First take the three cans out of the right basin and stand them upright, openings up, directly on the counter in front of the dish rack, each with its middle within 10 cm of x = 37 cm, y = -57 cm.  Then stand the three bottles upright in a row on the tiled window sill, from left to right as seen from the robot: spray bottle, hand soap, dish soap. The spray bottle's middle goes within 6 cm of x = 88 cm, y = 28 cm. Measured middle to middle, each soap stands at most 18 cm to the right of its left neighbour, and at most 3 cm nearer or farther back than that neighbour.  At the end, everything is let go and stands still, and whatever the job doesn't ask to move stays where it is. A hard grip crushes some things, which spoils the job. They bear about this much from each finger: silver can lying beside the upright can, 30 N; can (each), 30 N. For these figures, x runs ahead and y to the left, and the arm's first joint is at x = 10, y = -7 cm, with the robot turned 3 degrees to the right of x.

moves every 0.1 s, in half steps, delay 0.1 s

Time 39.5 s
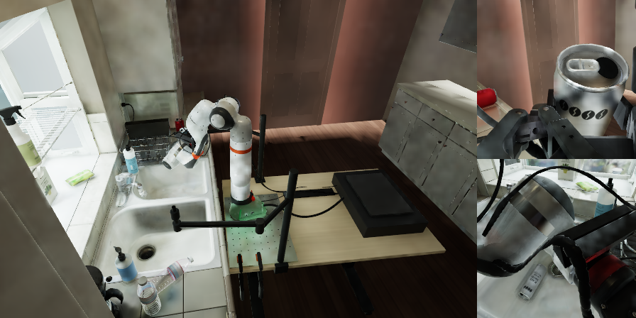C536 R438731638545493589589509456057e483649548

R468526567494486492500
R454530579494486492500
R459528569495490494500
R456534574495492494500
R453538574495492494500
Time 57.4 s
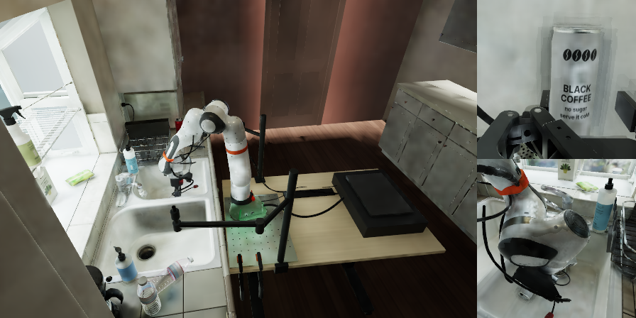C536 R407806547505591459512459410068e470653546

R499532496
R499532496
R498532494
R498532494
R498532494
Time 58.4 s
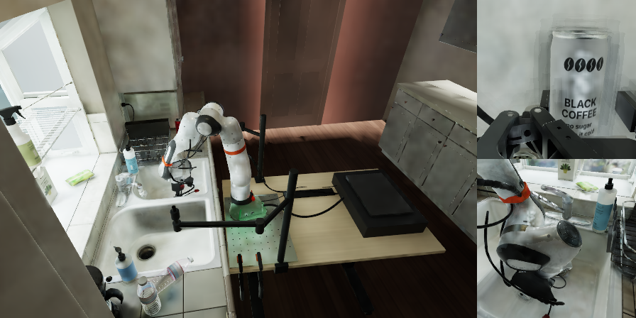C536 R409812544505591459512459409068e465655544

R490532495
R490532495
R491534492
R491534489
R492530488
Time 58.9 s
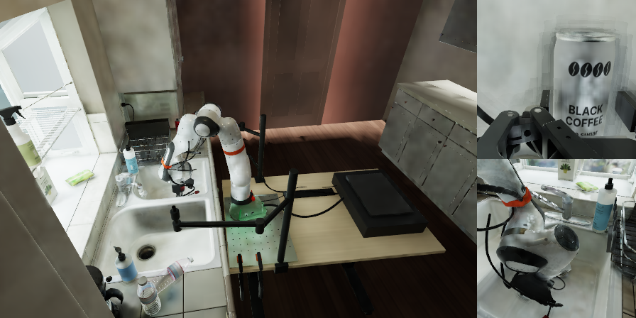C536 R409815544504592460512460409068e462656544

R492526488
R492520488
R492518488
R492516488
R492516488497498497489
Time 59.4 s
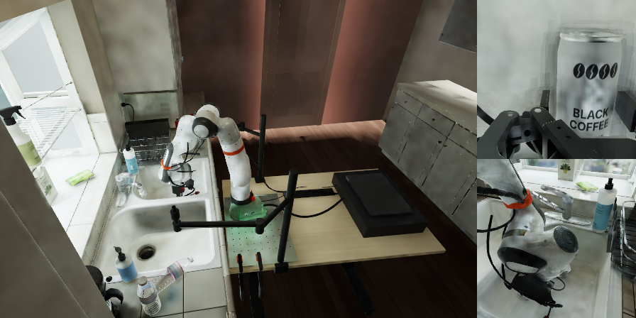C536 R409817544504592461512461409068e460657544

R494514487497500497489
R497512490497500497492
R497506497
R500506497
R500506497
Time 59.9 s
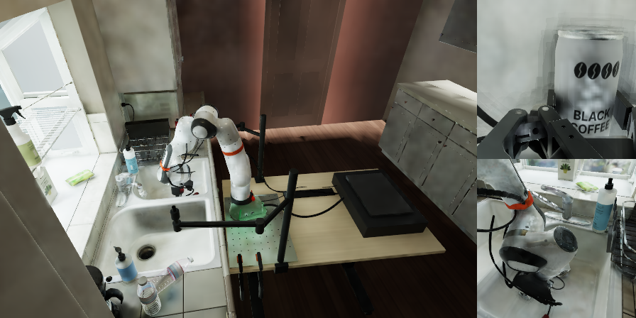C536 R408818543504592460512460409057e459658543

R502504496
R502504496
R502504496
R502504496
R503504497
R503504497
R503502497
R503502497
R503502497
R503502497
R503502497
R503502497
R503502497499500498506
R503502497499500498506
R505500496499500498505
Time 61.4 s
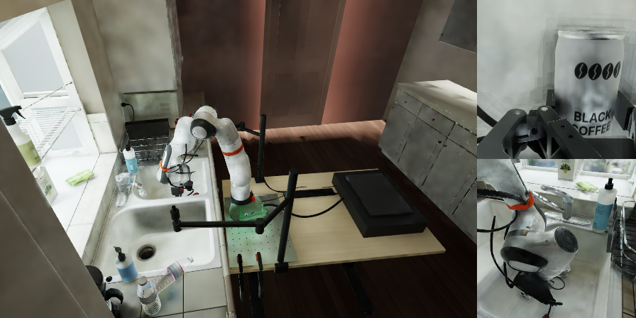C536 R407819543505592461511460409061e458659543

R503496492
R503494492
R503494492
R503494492
R503494492
R503494492
R503494492
R503494492498498501493
R503494492498498501493
R502494493498498501494
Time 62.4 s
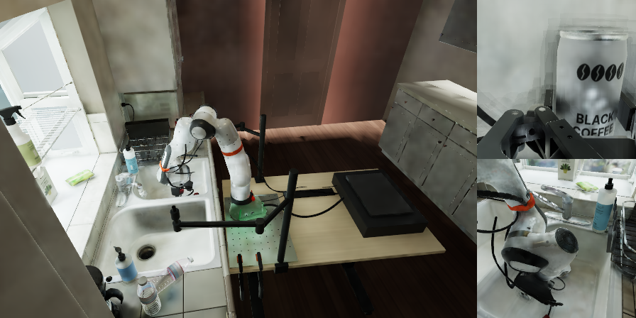C536 R407819543505592460511460409060e457659543

R503496497
R503496497
R503496497
R503496497
R503496497
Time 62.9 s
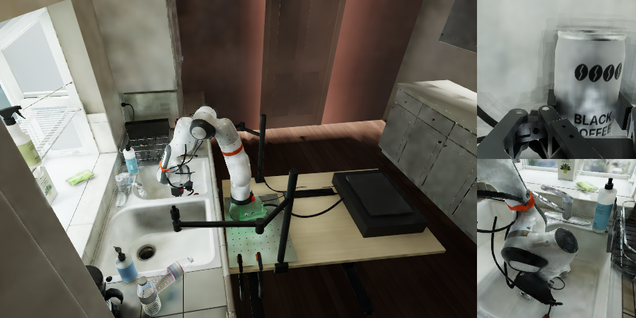C536 R407819543505592460512460409057e458659543

R503496497
R503496497
R503496497
R503496497
R503496497
R503496497
R503496497
R503496497
R503496497
R503496497
R502472509
R503450521502498499500
R501416547505494496500
R500386574509492495500
R498372599515490493500
R498370612518486493500
R499388606520486493500
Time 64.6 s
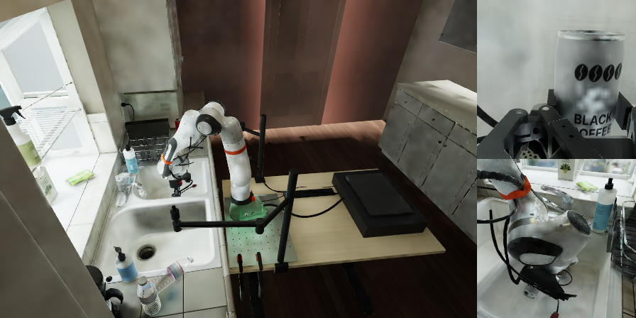C536 R407806551512592463519462410057e467654546

R501408599520486493500
R501442572516494494500
R502466551512498495500
R500484537509502498500
R500492531507504496500
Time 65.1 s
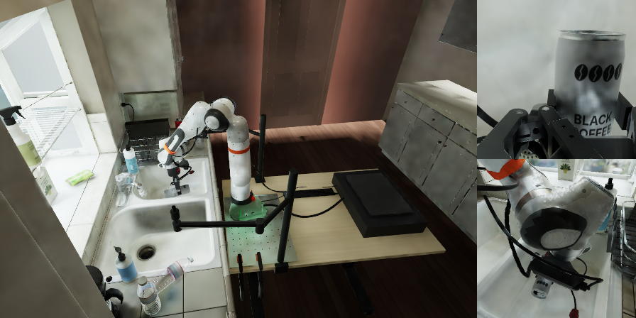C536 R407794561517594471527467409057e477650548

R499492530506504498500
R499492530507506499500
R499492527506504498500
R498494520
R498496510
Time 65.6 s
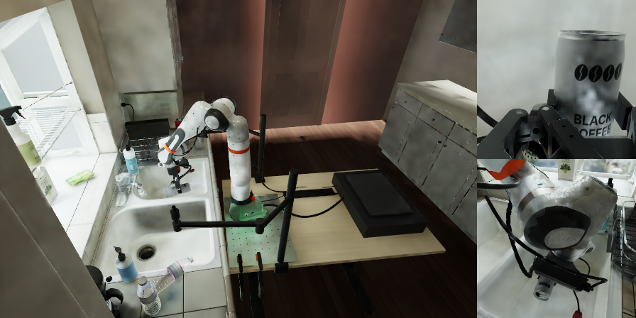C536 R408793564518595473525469408057e477650548

hold
hold
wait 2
R503482519506494498500
R507464542512486495500
R510438570521478490500
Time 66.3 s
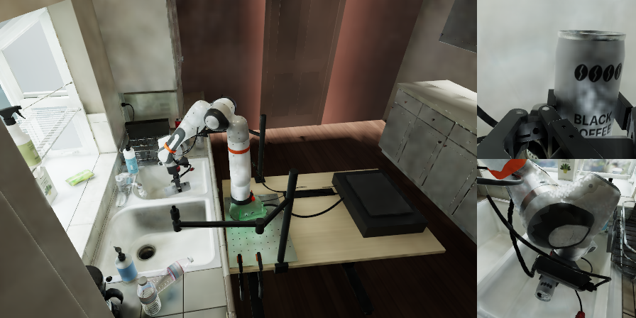C536 R408792566519595476526471408057e478650549

R513418589528472487500
R515410595531470484500
R518410592533468483500
R519416587533468483500
R520422582535466483500
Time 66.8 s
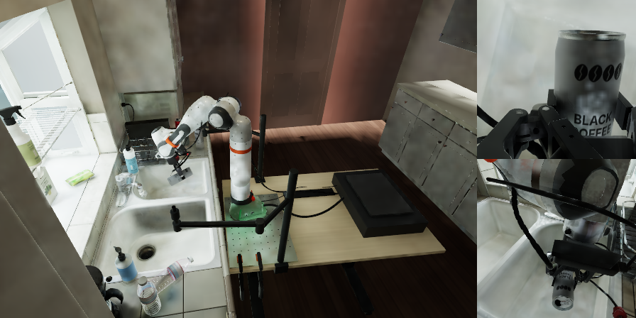C536 R411778584532595499541485410057e483649549

R518428577534466481500
R517430569534466481500
R512432561536466480500
R510434558536466480500
R507436552536466480500
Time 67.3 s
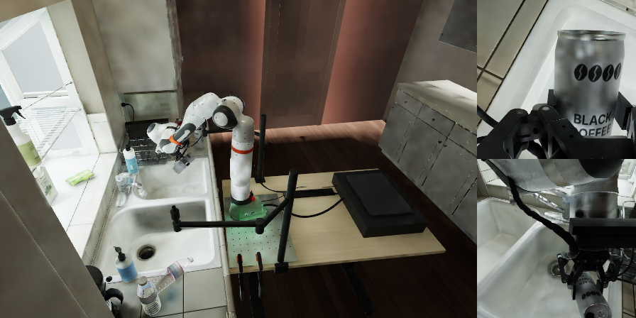C536 R416763602542586529558500418057e488648549

R505438549534466479500
R502442546534466479500
R502444543534466479500
R500448540534466479500
R501450536533466477500
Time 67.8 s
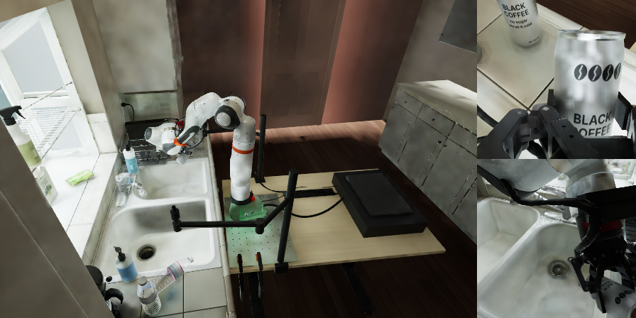C536 R418750615544568558573509433057e490647548

R503456531533464477500
R505462530532464476500
R503468529532466476500
R503472529532466476500
R500482531533466474500
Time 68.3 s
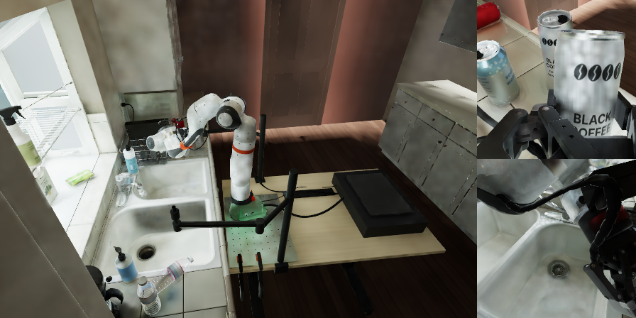C536 R418739626540544580586512451057e490647547

R500490534532468473500
R496508538533470471500
R491524542535474470500
R485550544533476471500
R481568540529482473500
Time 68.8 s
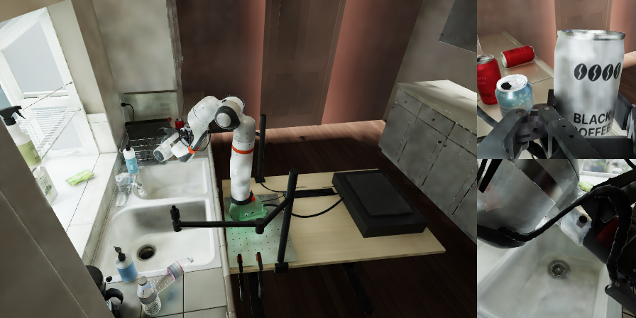C536 R417733636529516594595508470057e488648548

R482574534526484475500
R487562519516490481500
R492560509507494486500
R496554501501498492500
R494546500498500494500
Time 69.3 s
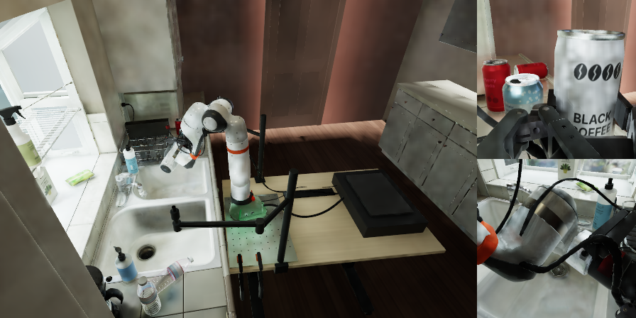C536 R415741641522499598598503478057e474651548

R496544498496500495500
R496544498495500494500
R497542497493500495500
R500542497493500495500
R500544497493500495500
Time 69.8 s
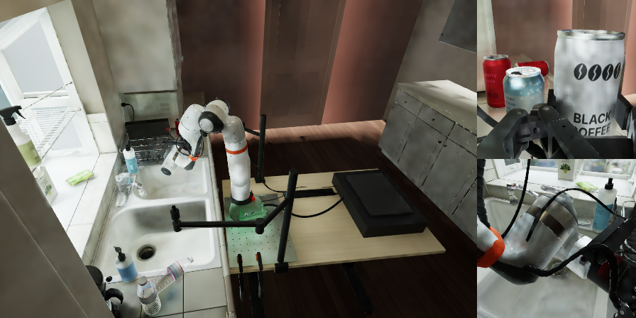C536 R415744642522497598598502478057e470653548

R499546496493500495500
R499546496493500495500
R499542496492500497500
R499538496492500497500
R499534496492500497500
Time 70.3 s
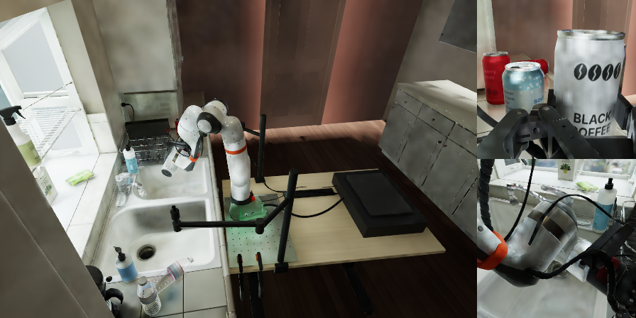C536 R415746642522497598598502479057e468654548

R499532496492500497500
R499532496492500497500
R499532496492500497500
R499530496492502497500
R502522496493502498500
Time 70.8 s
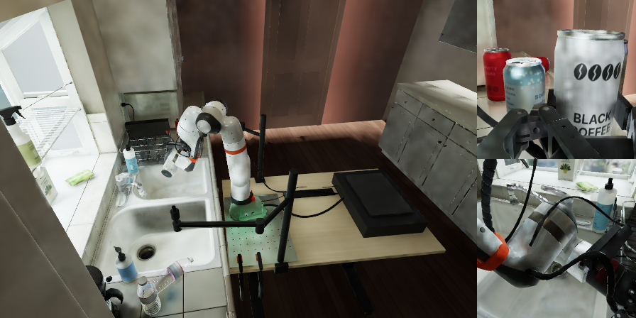C536 R414748642521498598598501479057e467654548

R503514497
R502506499
hold
hold
hold
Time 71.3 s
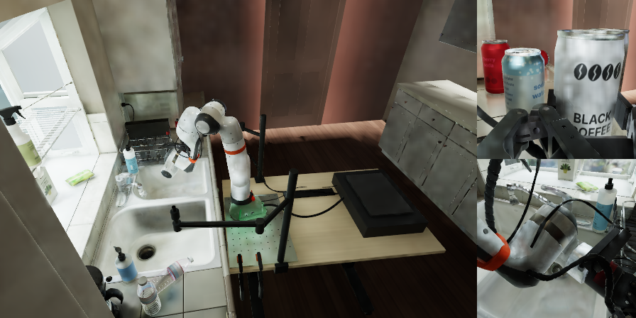C536 R415751641522500598598501478057e466655548

hold
hold
R502498499500500497521
R502498499500500497521
R500498497500500500518
R500498497500500500508
